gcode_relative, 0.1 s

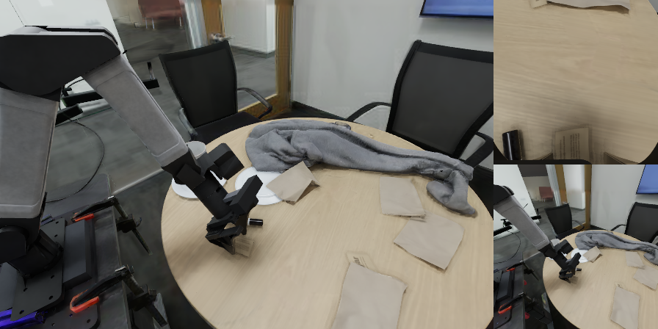R 352 -83 28, 31 -52 -80, -81 -59 7, 59. Camera 239 -413 535, 35 70 -62, 86 -50 -8

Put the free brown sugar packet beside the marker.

G91 G1 X-5.6 Y0.2 Z19.0 A-0.1 B-0.2 C0.0 S60.0
